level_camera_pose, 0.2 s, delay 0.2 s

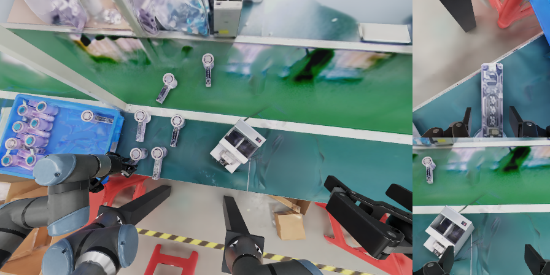R 222 237 -41, 6 88 47, 99 0 -14, 88. L -389 621 -30, 0 100 0, -79 1 62, 51. Camera 654, -6 99 14, 100 7 0
R556559240506588547599500486088 L403655242500600500421501562051

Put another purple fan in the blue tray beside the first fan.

L403657243500600500422500562009
